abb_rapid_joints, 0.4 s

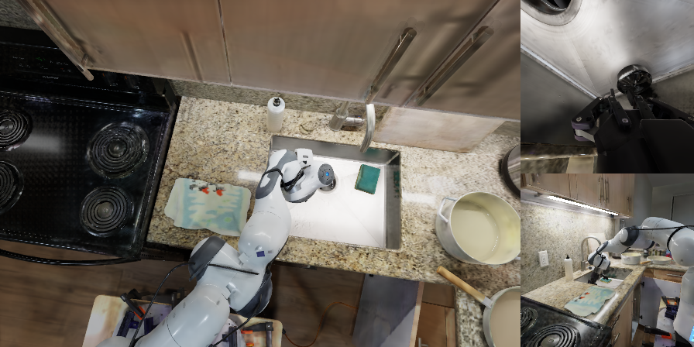R joints -38 72 12 -63 24 133 -103, 697 -298 -101, 27 38 -88, -81 58 0, 33. Camera 294 -253 1131, 30 3 -95, 12 -99 0
MoveAbsJ [-37.6,71.8,12.5,-62.5,23.8,132.7,-103.3], vmax, fine, tool0;
g_MoveTo 33.5;

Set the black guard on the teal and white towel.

MoveAbsJ [-37.2,76.5,12.2,-57.3,23.3,132.2,-103.4], vmax, fine, tool0;
g_MoveTo 33.8;
